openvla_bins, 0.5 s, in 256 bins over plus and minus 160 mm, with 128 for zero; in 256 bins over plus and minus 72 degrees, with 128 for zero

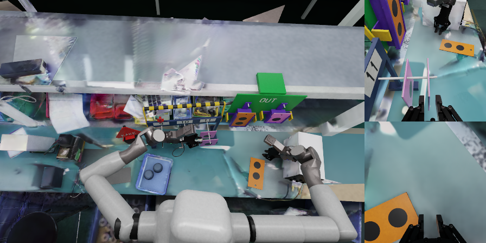R 511 195 1178, -30 13 95, 64 -71 30, 21. L 94 101 1033, 85 13 51, 9 92 -39, 19. Camera 1222, 2 -39 -92

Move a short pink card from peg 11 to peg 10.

128 132 132 125 128 125 80 128 128 128 128 128 128 71
